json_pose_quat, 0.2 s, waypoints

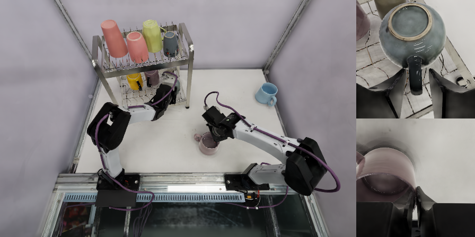R 202 -180 77, 38 -5 -92, 27 -95 16, 6. L 463 62 102, 90 -21 -38, -23 -97 -2, 36. Camera -125 2 848, 50 2 -87, 0 -100 -2
{"right": {"position": [0.202, -0.180, 0.077], "rotation": [0.054, 0.969, 0.151, 0.189], "gripper": 0.006}, "left": {"position": [0.463, 0.062, 0.102], "rotation": [0.057, 0.825, -0.102, 0.552], "gripper": 0.036}}

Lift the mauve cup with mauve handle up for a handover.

{"right": {"gripper": 0.000}, "left": {"position": [0.459, 0.064, 0.096], "rotation": [0.054, 0.830, -0.104, 0.546], "gripper": 0.037}}
